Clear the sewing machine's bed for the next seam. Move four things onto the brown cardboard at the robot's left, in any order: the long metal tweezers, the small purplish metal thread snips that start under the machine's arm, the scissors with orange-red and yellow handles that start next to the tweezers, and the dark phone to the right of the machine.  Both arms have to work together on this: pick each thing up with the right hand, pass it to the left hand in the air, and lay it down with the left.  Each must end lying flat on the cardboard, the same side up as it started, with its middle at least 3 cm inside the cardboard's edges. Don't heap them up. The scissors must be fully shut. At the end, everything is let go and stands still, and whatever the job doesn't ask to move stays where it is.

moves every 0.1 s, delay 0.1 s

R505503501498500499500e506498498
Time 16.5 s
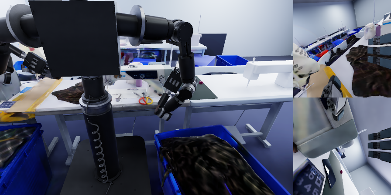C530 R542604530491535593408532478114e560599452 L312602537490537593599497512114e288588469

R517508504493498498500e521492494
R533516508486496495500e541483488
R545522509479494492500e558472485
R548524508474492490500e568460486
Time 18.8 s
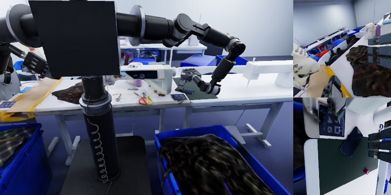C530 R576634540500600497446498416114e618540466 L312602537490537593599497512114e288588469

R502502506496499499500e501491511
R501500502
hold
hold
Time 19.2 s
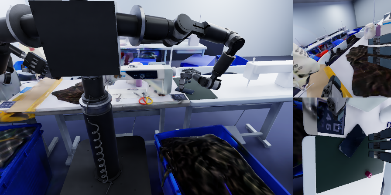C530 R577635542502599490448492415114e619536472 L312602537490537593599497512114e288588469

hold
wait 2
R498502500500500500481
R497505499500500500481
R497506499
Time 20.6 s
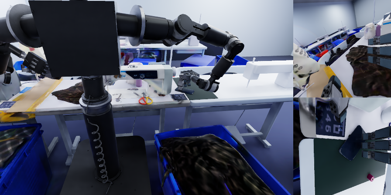C530 R574639542501600490448492415086e618541469 L312602537490537593599497512114e288588469

R499503500
R499502500
R499502500
R499503499
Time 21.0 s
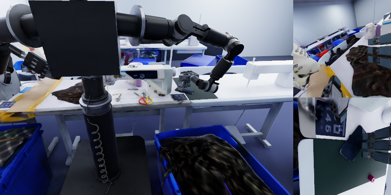C530 R574640542501600490448492415086e618542468 L312602537490537593599497512114e288588469

R500503499
R500502500
R499502500
R499503500
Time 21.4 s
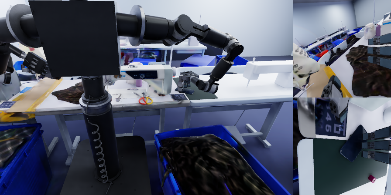C530 R574641542501600490448492415086e618543468 L312602537490537593599497512114e288588469

R500502500
R499502500
R499502500
hold
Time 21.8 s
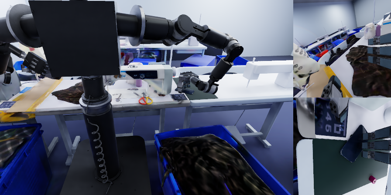C530 R574642542501600490448492415086e618544467 L312602537490537593599497512114e288588469

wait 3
R500501500
R500502499
R500503500
R500503500
R500502500
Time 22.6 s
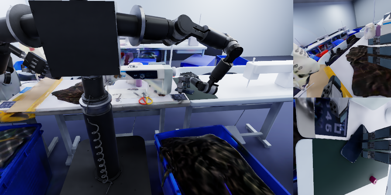C530 R574643542502600490448493415086e617545467 L312602537490537593599497512114e288588469

R500502500
R500502500
R500502500
R500502500
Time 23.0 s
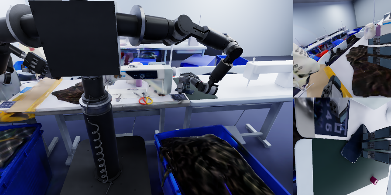C530 R574644542502600490448493415086e617546466 L312602537490537593599497512114e288588469

R500502500
R500503500
R500503500
R500500500
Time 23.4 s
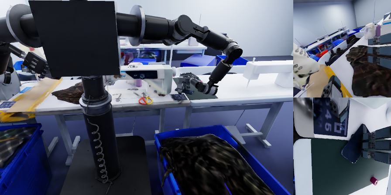C530 R574644542502600491448493415086e617546466 L312602537490537593599497512114e288588469

R500500500
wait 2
R501505495
R502509492
R501507494
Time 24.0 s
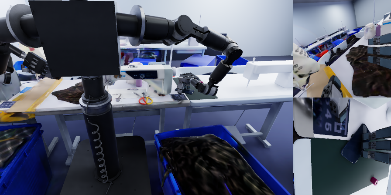C530 R574645542501600491448493415086e617547466 L312602537490537593599497512114e288588469

R502503491
R504501487
R505501485
R504502485
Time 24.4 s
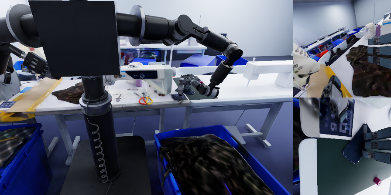C530 R575646538501600491448493415086e617547464 L312602537490537593599497512114e288588469

R504502485
R504501486
R504501485
R504501487
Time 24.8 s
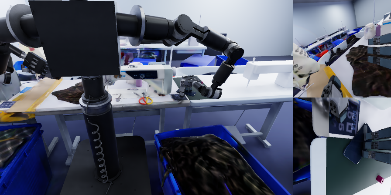C530 R577646532501600491448493415086e617546463 L312602537490537593599497512114e288588469

R504501488
R504501487
R505501485
R505501485
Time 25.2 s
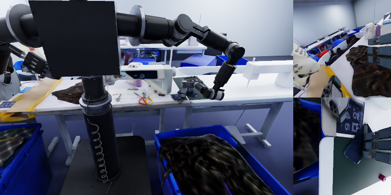C530 R578646527501600491448493415086e617545462 L312602537490537593599497512114e288588469

R504501486
R504501486
R504501486
R504501488
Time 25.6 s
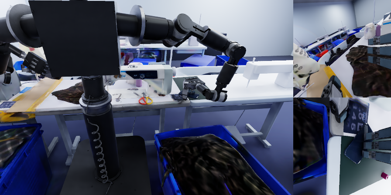C530 R580646521501600491448493415086e617545460 L312602537490537593599497512114e288588469

R504501487
R504501486
R504501485
R504501486
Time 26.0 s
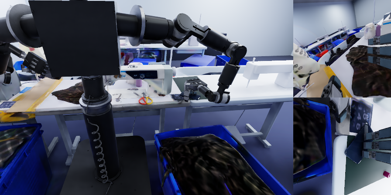C530 R582646516501600491448493415086e617544458 L312602537490537593599497512114e288588469

R504501486
R505501485
R504501486
R503501488
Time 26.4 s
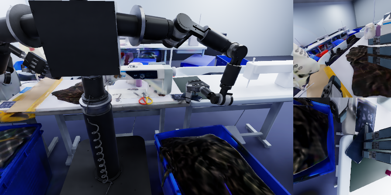C530 R584647510501600491448493415086e617544456 L312602537490537593599497512114e288588469

R503501489
R503501489
R503501490
R503501491
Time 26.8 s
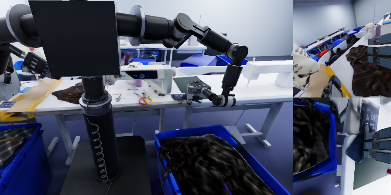C530 R585647506501600491448493415086e617544455 L312602537490537593599497512114e288588469

R503501492
R502501493
R502501493
R502501494
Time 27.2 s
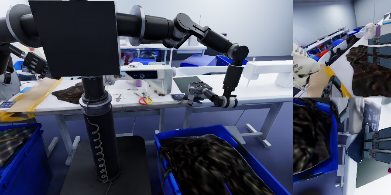C530 R586647503501600491448493415086e617544453 L312602537490537593599497512114e288588469

R501501494
R501501495
R501501496
R501501495
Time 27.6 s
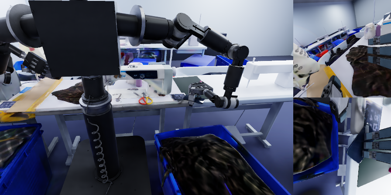C530 R586647501501600491448493415086e617544453 L312602537490537593599497512114e288588469

R501501495
R501501496
R501501497
R501501497
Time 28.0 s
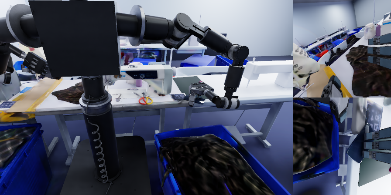C530 R587647500501600491448493415086e617544452 L312602537490537593599497512114e288588469

R501501497
R501501497
R501501497
R501501496
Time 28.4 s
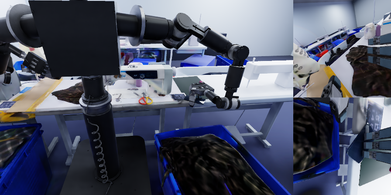C530 R587647499501600491448493415086e617544452 L312602537490537593599497512114e288588469

R501501496
R500501497
R500501497
R501501497
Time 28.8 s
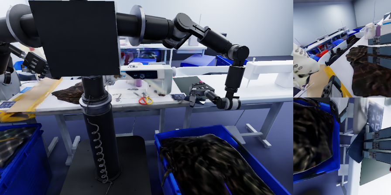C530 R587647498501600491448493415086e617544451 L312602537490537593599497512114e288588469

R501501497
hold
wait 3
R500495499
R500490499
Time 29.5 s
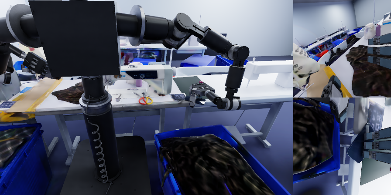C530 R588647497501600491448493415086e617544451 L312602537490537593599497512114e288588469

R500487500500500500511
R500485500500500500511
R501484500500500500512
R501483500500500500509
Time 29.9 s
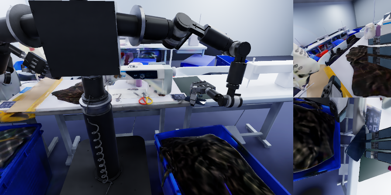C530 R588641496501599490448492415101e618540453 L312602537490537593599497512114e288588469

R500490500
R500498500
hold
hold
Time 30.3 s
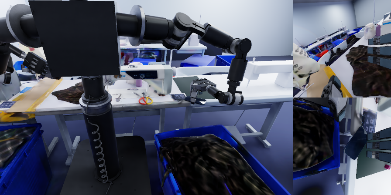C530 R588638496501600490448492415106e619537455 L312602537490537593599497512114e288588469

R506502504501500500500e500502500
R520505511504501500500e498507496
R535506519508503500500e496514492
R540504522510503501500e494518491
R537501520509502500500e494516492
